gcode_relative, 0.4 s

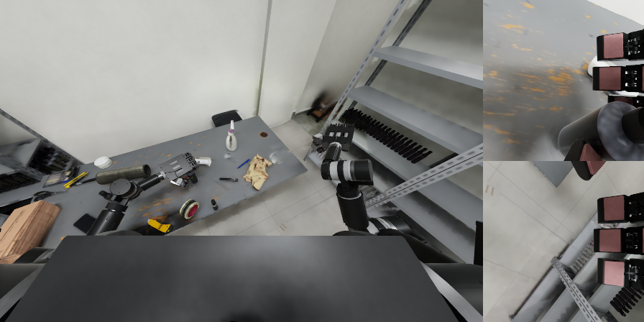R 625 -488 322, 76 15 -63, 16 -99 -4, 40, tips -23 92 160, -33 131 159, -39 153 137, -35 171 109. L 583 327 121, -6 -67 -74, -100 5 4, 41, tips -24 -97 159, -24 -155 168, -38 -156 129, -37 -175 103. Base. Camera 113 -3 867, 61 -1 -79, 0 -100 1

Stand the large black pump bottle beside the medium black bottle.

T1 G91 G1 X0.0 Y0.0 Z0.0 A0.0 B0.0 C0.0 S38.7
T2 G91 G1 X-18.7 Y62.4 Z76.6 A0.0 B-0.3 C4.5 S39.2
